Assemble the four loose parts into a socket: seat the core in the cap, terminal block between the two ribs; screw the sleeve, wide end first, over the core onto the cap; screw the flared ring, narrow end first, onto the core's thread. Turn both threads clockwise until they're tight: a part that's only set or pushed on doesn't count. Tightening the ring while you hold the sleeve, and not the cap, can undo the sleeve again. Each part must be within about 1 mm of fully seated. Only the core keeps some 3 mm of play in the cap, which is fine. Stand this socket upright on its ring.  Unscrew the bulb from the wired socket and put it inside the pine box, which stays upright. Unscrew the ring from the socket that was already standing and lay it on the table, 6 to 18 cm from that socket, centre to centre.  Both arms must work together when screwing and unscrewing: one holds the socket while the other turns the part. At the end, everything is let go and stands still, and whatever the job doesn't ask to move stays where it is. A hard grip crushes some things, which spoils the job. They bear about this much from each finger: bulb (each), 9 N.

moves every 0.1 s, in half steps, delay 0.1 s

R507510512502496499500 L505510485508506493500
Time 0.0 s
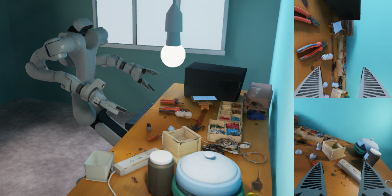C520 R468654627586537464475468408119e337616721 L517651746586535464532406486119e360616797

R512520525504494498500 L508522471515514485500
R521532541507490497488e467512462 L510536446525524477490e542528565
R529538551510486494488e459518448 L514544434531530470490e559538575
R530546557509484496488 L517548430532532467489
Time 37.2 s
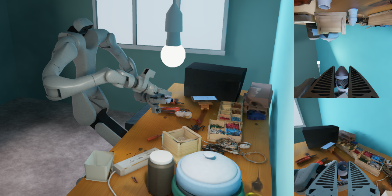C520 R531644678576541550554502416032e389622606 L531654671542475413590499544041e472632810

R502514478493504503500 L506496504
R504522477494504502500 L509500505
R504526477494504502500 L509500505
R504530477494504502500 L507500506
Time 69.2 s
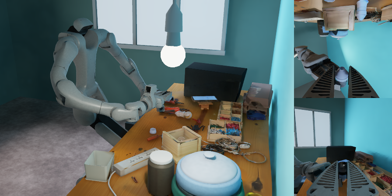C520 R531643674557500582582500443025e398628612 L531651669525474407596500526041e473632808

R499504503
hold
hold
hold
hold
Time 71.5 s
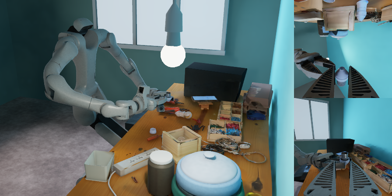C520 R519651663559518578580500440044e386619605 L530651669524474407597500525041e474632807

R455588486477506518505e457482496 L501504513500510500490
R454596493483506516500 L500504515500514500490
R457602500487504512500 L502504510502510499490
R463602504492502507500 L503502503
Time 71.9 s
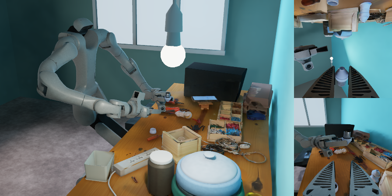C520 R511670662559535572578499437048e378617605 L530652671517473405599500517041e475631807

R468604511 L503502501
R471606514e491560536
R476588514e492556538
R475574517
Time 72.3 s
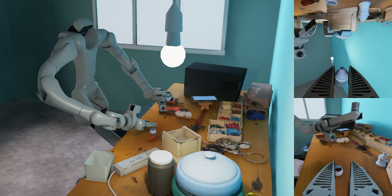C520 R505691663559537571577499437048e377624609 L530652671516474405599500517041e476630807

R489536509
R496510506
R501500502
hold
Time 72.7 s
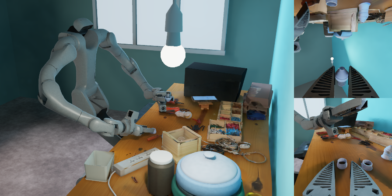C520 R504695664559537572577499437048e377628612 L530652671516474405599500517041e476630807

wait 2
R507506512
R516510524
R521512526501500502500
R527510524
R525508520
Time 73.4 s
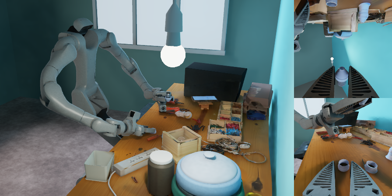C520 R506698670558537572578500437048e379631614 L530652671516474405599500517041e476630807

R519506516
R515504509
R510502504
R506500500
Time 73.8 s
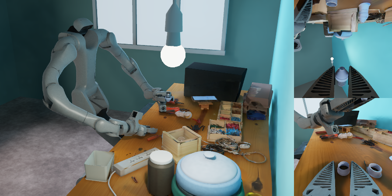C520 R509699672558537572578500437048e381633615 L530652671516474405599500517041e476630807

R506500498
R506500498
R504500498
R503500497
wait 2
R500500500500500500477
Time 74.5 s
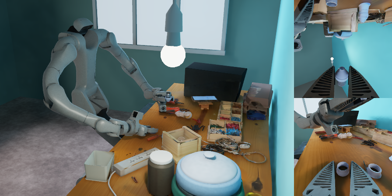C520 R509699672559537572577500437048e381633615 L530652671516474405599500517041e476630807

R500500500500500500477
R500500500500500500492
R500500500500500500494
R500500500500500500494
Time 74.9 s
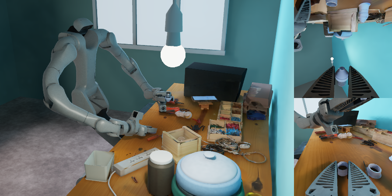C520 R509699672559537572577500437032e381633615 L530652671516474405599500517041e476630807

R500500500500500500494
R500500500500500500504
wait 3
R500486500
R500472500
R504448498
R506432498498500501500
R510410498496498506500
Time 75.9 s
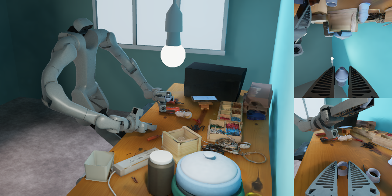C520 R509691673558538572578500437032e380628611 L530652671516474405599500517041e476630807

R515394500495496509500
R518386501492496507500
R516384502493494509500e523466478
R518384501493494509500e534476484
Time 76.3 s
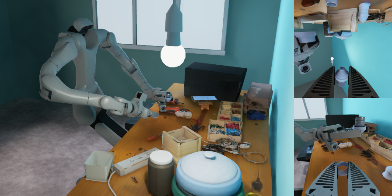C520 R513668672554545571579503439032e383619605 L530652671516474405599500517041e476630807

R513392510496494510500
R515386509495494509500
R520378507494494507500
R530390509494494507500e589484500
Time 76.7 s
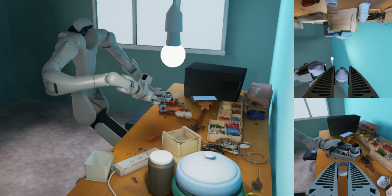C520 R515651673547551571581507441032e393614603 L530652671516474405599500517041e476630807

R540404514494494507500e601486508
R560444521496496506500
R578472522496496506500
R562488520
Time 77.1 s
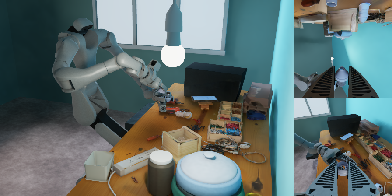C520 R526638676541558570582511444032e412611605 L530652671516474405599500517041e476630807

R544488517
R522498511
R509498507
R504498505
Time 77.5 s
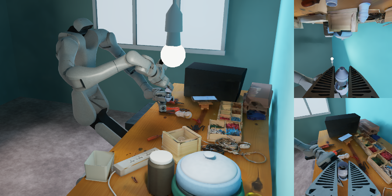C520 R532637677541558571582511444032e421611608 L530652671516474405599500517041e476630807

hold
hold
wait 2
R498504501499498498500
R500512500
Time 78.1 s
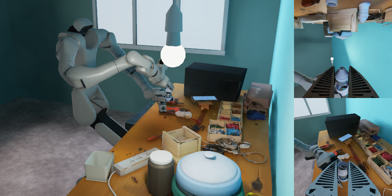C520 R532637678541558571583510444032e421611608 L530652671516474405599500517041e476630807

R498516501
R497520499
R497518497
R497516497
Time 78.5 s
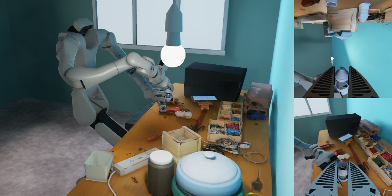C520 R532640678541558571583509445032e420612608 L530652671516474405599500517041e476630807

R497512497
R497510497
R497506497
R497506499
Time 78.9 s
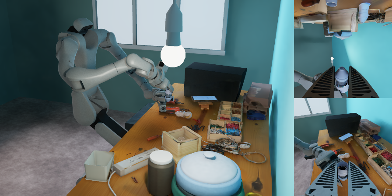C520 R532640678541558571583510445032e420612608 L530652671516474405599500517041e476630807

R497504499
R497504499
hold
hold
hold
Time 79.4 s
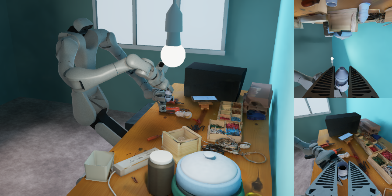C520 R532641677540558571583510445032e419612608 L530652671516474405599500517041e476630807

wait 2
R499502498502498499500
R497504497
R498506494
R497506497
R497506499503500497500
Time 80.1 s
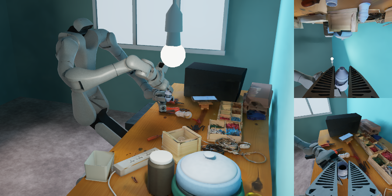C520 R531641677540557572583510445032e418613608 L530652671516474405599500517041e476630807

R499506498505500496500
R497508499505502496500
R500502500506502493500
R496504502507500491500
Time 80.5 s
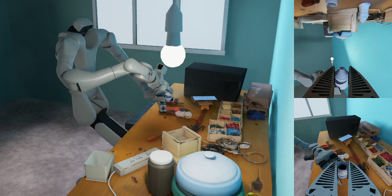C520 R531642677543553573583508445032e415615608 L530652671516474405599500517041e476630807

R496506502509500490500
R497506503511500489500
R496508502510502487500
R497508499510502487500
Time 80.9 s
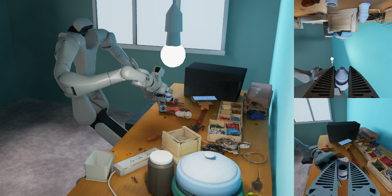C520 R532642677548544576584503445032e409619608 L530652671516474405599500517041e476630807

R496510502509502490500
R497510499506502493500
R500500500500500500500
R500500500500500500500
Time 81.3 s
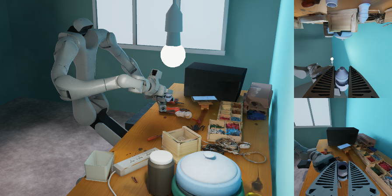C520 R531642677551538577583500445032e404622608 L530652671516474405599500517041e476630807

hold
hold
hold
hold
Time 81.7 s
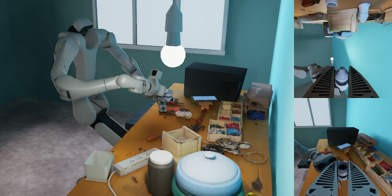C520 R531642677551538577583500445032e404622608 L530652671516474405599500517041e476630807

hold
R499500498
R499502498
R499504498
R499506498
R499508498
R500510500
R498512501
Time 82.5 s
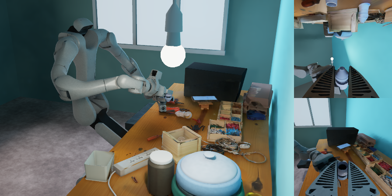C520 R532643677552538577583500444032e404622609 L530652671516474405599500517041e476630807

R497512503
R497512503
R499510503
R499506503
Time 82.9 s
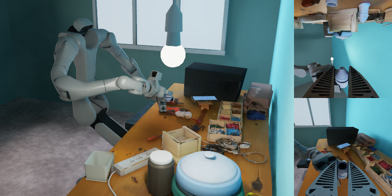C520 R531644677552538577583500444032e404623609 L530652671516474405599500517041e476630807

R497504503
R497504503
R497504503
R499504503
hold
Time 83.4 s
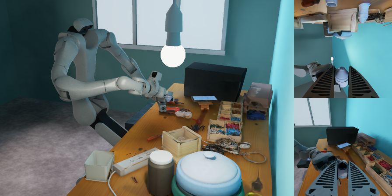C520 R531644677551538577583500445032e404623609 L530652671516474405599500517041e476630807

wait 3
R498500501
hold
R498506501
R499510498
R498516496
R498522496
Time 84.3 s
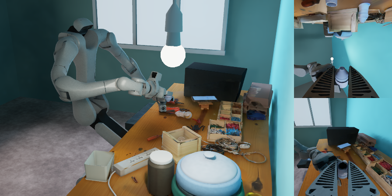C520 R531646677551537577583500445032e403623609 L530652671517474405599500517041e476630807

R498518496
R498520496
R498518496
R497518497
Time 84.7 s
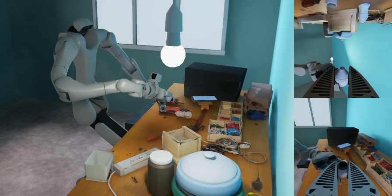C520 R531646677551536578584499445032e402624609 L531652671517474405599500517041e475631807

R497518497
R497516497
R497516497
R498516496
R498516496
R497516497
R498516496497518503500 L500498500497490499490
R500516496497534503500 L500498500499482498490
R491520495500540504500 L494498500500480500490
R490522496500540504500 L492502501500480500490
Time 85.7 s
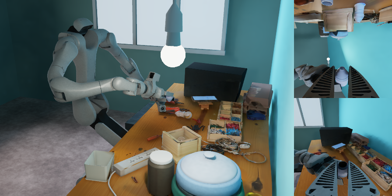C520 R533645677563536569574499432032e396624609 L532652671526474407596500527041e473632808

R488526496498540505500 L489506500500480500490
R490524496498540505500 L491504499500480500490
R491522495498538505500 L493502499501482502490
R491520495498538505500e485546537 L494502500499482503490
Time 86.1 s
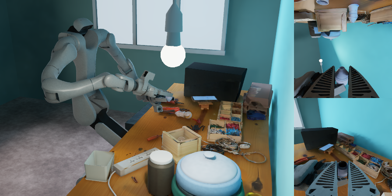C520 R533646677580536547551500414032e386627610 L532652672540474412591499541041e468634810

R494516496500540504500e497560551 L496502502498480501490
R495516498500540504500 L498504501500478500490
R497512497499540503500 L498500501500478500490
R497510497499540503500 L498498501498478501490
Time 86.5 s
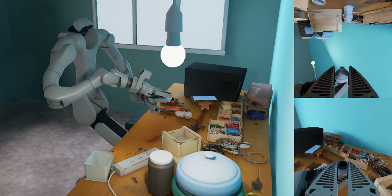C520 R533647676591537519521500402032e387639622 L532653672554474420583499556041e463638809

R497508497501540502500 L498498501498478501490
R499504498501540502500 L499494503498478501490
R499504498499540503500e526574675 L500494504498480501490
R500502500499538503500e509566743 L502492504497478499490
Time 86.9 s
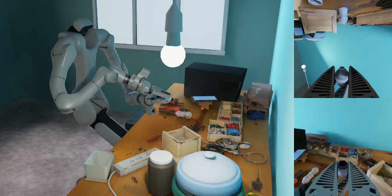C520 R532647675593537496495500400032e391649640 L532653672564474428574499567041e458642807

R497510497503534503500 L498498501500482500490
R495512498506528504500 L496500500500486500490
R497510497502516504500e494498580 L497500499500494500490e505502491
R497512497499506503500e494498533 Le512496497
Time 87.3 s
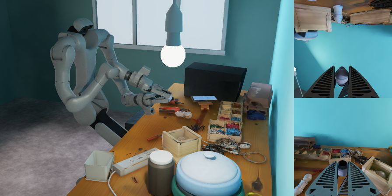C520 R533647675589538476474500403031e392656673 L533653673573474436566500575041e454645804

R497508499 L498496501
R497506499 L498496501
R497506499 L498496501
R499506498 L498496501
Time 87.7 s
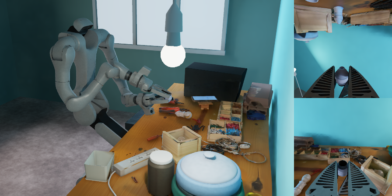C520 R533647675589538475473500404031e392656677 L533653672572474436566500575041e455645804

R499506498 L498496501
R497506499 L498496501
R497500499501500502531 L498496501
R496494500501500502531 L498496501
R496494500501500502517
R497496499e498498520 L503506501e510496498
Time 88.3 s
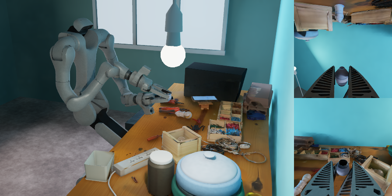C520 R532647675589538475473500404060e392656678 L532652672572473436566500575041e456645804

R500498500500492500500e489500505 L502506499502504499490e519488505
R500500500501484497500 L503502501502510499490
R498502496499470498500 L500504500500520500490
R498502501499458498500e476504395 L500502500500528500490
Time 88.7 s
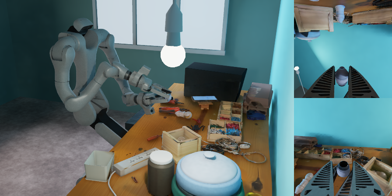C520 R533646676592538488486502401060e390656670 L532652672567473430572500569041e460642806

R497500499498448494500e466488350 L500502500502536499490
R499500503500438494500 L500500500502542499490
R498504494496436495500 L502498504501542497490
R499502492495436493500 L504498505501542497490
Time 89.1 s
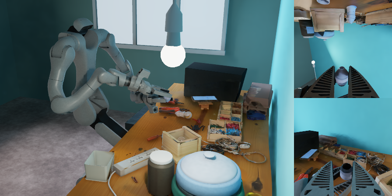C520 R532646678591534523523503403060e385653646 L530652671547474416587501549041e467635810

R500500489498444494500 L506498504501536497490
R502498484498452494500 L508496503501530497490
R508494482496468495500 L507496501501522497490
R509492485496480495500 L507498501501514497490
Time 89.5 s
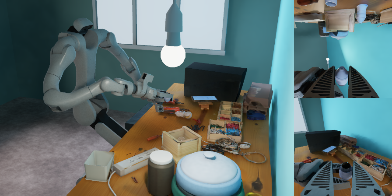C520 R531647678575531558560502420061e386641624 L530652671522474406597500523041e475630808

R508492493498490496500 L504500500500506500490
R505492491 L505500502
R503496497
R501496497
